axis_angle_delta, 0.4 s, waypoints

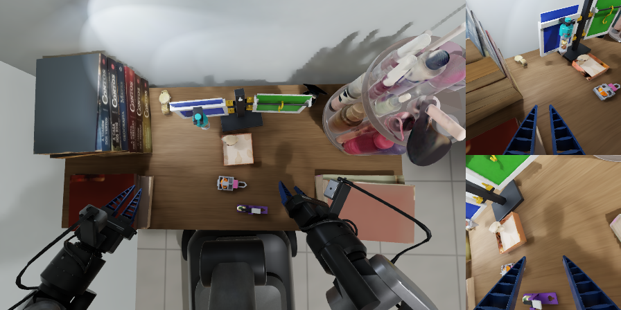R 268 -160 91, 58 27 -77, -31 -80 -51, 53. L 280 237 148, 76 -41 -50, -47 -88 0, 16. Camera 319 -39 700, 7 4 -100, -5 -100 -5

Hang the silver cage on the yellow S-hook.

right position: 2.3 7.0 -1.8; rotation: 0.39 0.56 -0.73 33.7; gripper: 5.4
left position: 0.0 0.0 0.0; gripper: 1.6
